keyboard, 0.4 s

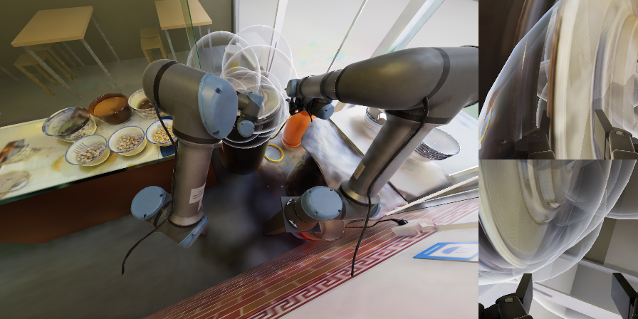R 307 591 818, -40 32 86, -33 -92 19, 65. L 27 690 709, -5 58 82, 2 -82 58, 37. Camera 747, 1 86 50, 100 -2 0

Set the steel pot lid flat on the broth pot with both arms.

L> d1 r11 s12 k4 j1 z5
